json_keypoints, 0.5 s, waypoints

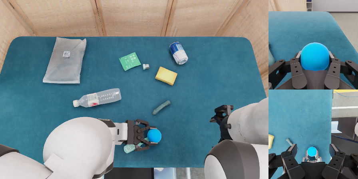R 333 -246 308, 3 0 -100, -100 -1 -3, 72. L 345 -89 38, 6 -92 -39, -100 -6 1, 51. Camera 254 -3 847, 35 2 -93, 7 -100 1
{"right": {"points": [329.0, -246.4, 428.1, 378.6, -245.5, 309.6, 286.9, -246.9, 306.7]}, "left": {"points": [338.5, 21.8, 84.2, 309.6, -91.0, 38.1, 380.6, -86.5, 37.6]}}

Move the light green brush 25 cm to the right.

{"right": {"points": [314.0, -133.3, 325.3, 351.2, -123.2, 205.9, 280.5, -141.2, 204.7]}, "left": {"points": [356.4, 94.6, 161.4, 348.9, -17.4, 116.2, 379.7, -15.1, 116.0]}}
